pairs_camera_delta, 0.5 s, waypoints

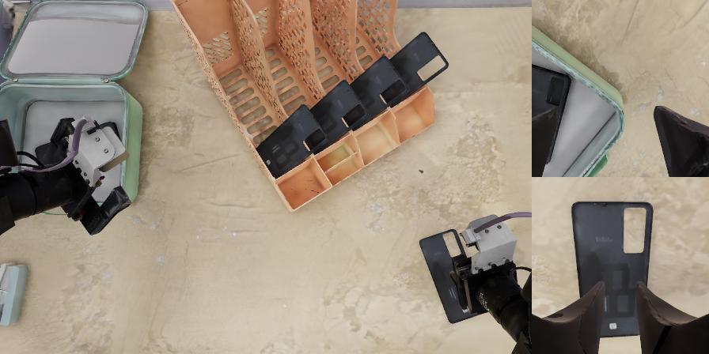R 350 166 644, -6 -36 93, 94 -33 -7, 28. L -252 4 587, 48 -26 84, 61 78 -10, 88. Camera 713, -2 -13 -99

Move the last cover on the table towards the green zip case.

R: position x=-2 y=+3 z=+8 rotation rx=-2.8 ry=-0.5 rz=+0.5 grip=+52 | L: position x=+0 y=+0 z=+0 grip=+1
